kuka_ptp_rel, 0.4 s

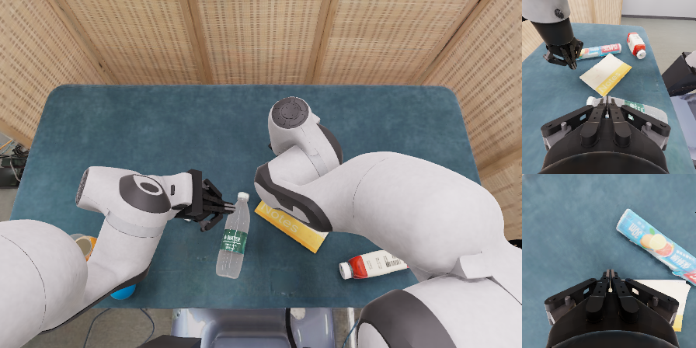R joints 5 30 12 -115 -25 149 22, 600 -73 59, 13 -8 -99, -51 -86 1, 1. L joints 2 3 -9 -148 -76 137 93, 432 81 124, 11 -69 -71, -99 -17 0, 1. Camera 251 -15 857, 35 2 -93, 8 -100 0

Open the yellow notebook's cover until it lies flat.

R: PTP_REL {A1 0.22, A2 1.41, A3 -0.83, A4 -0.75, A5 -1.34, A6 2.10, A7 1.02}
R: GRIP(0.1)
L: GRIP(0.1)
